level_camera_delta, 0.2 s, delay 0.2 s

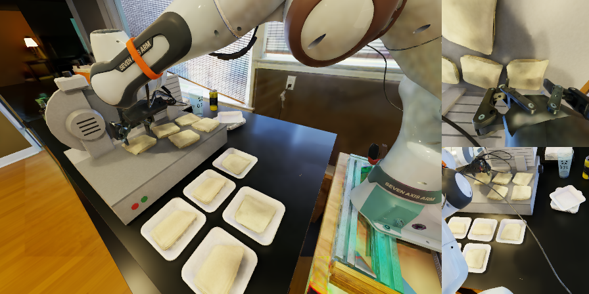R -329 326 513, -17 97 14, -56 2 -83, 88. Camera 473, -2 59 80, 100 4 0

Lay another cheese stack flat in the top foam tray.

R499517500499496503500
